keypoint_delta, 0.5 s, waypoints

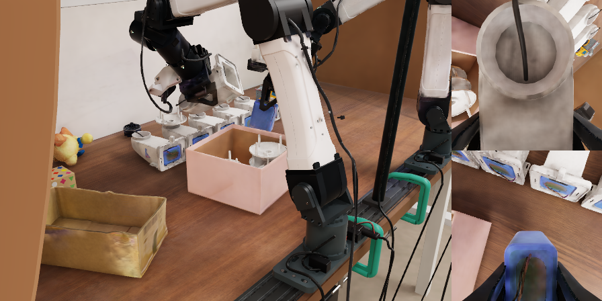R 96 349 1094, -51 85 12, 33 7 94, 37. L -36 279 979, 41 71 57, -18 -55 82, 63. Camera 480, 0 40 92, 100 1 0

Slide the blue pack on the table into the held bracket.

R563446476461449579445451503 L500500500507523466493477534
